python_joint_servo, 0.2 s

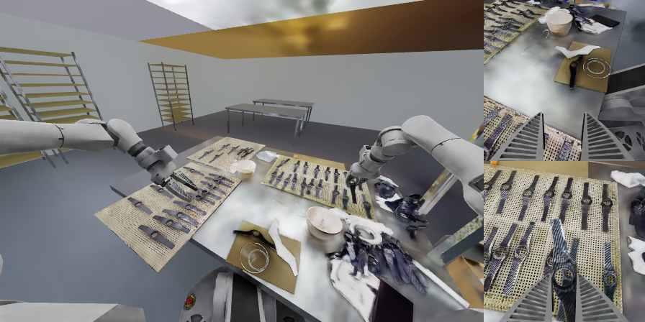R joints -13 -61 -37 -63 97 -71 -39, 502 -563 150, 44 -20 -88, -35 -94 4, 32. L joints -33 71 120 -83 -49 -8 -74, 345 226 193, -5 -67 -74, -100 8 -1, 57. Base. Camera -120 25 613, 87 -1 -49, 1 -100 3
right.servo_j([-0.229, -1.058, -0.645, -1.105, 1.695, -1.236, -0.677])
right.gripper.move(0.032)
left.servo_j([-0.576, 1.235, 2.101, -1.443, -0.847, -0.143, -1.284])
left.gripper.move(0.057)
base.move(0.000, 0.000, 0.000)

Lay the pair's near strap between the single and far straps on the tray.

right.servo_j([-0.319, -1.093, -0.611, -1.111, 1.821, -1.052, -0.830])
right.gripper.move(0.021)
left.gripper.move(0.058)
